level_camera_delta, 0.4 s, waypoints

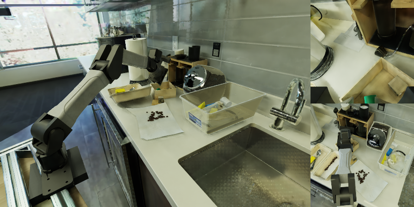R -8 342 953, 22 54 81, 85 30 -44, 38. Camera 418, -3 45 89, 100 6 0

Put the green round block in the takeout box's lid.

R506514508499502501499
